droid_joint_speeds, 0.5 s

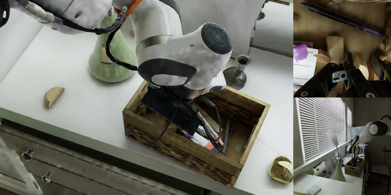R joints -13 31 -15 -110 26 128 -55, 531 -218 31, -5 28 -96, -16 94 29, 36. Camera 78 -532 879, 45 36 -82, 63 -77 0

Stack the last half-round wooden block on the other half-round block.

[0.02, 0.06, 0.00, 0.10, 0.00, -0.04, 0.03, 0.60]
